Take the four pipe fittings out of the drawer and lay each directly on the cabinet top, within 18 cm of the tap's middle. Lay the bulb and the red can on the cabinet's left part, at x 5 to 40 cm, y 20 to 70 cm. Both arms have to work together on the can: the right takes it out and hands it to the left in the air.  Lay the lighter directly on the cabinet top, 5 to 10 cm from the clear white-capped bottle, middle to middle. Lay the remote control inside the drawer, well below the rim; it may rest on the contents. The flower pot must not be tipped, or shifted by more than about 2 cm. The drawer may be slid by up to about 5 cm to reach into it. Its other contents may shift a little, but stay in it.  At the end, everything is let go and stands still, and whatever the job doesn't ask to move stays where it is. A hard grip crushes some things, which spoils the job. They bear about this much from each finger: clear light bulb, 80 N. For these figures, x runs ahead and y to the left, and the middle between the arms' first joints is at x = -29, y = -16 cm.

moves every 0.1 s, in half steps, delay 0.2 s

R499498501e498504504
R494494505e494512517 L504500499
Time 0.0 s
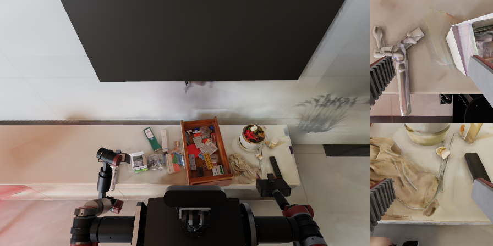C555 R605781355502563578600497499070e617760233 L404778376500595530600500499070e395765317

R488490511497500500500e486524532 L504500499
R481486515496500498500e480536554
R475478517496498498500e473540566
R474472516496498498500e470542577
R473468515496500498500e467538585
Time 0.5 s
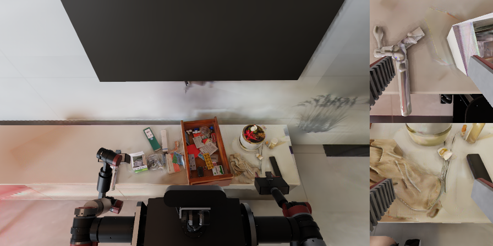C555 R603779357503566575600497499070e614765240 L404778376500595530600500499070e395765317

R468464513496500498500e464536596
R467464509494498500500e465528601
R469462504494498500500e464520602
R469460502496498501500e464512599
R469464499e468506589
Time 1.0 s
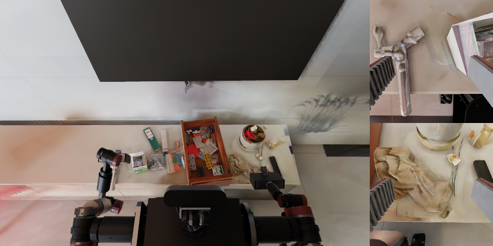C555 R595771359503570571600496500070e605774263 L404778376500595530600500499070e395765317

R472468496499498501500e473500580
R476474495497498503500e476496571
R480480496e481494556
R489488500e489496532
R496494501e495498515
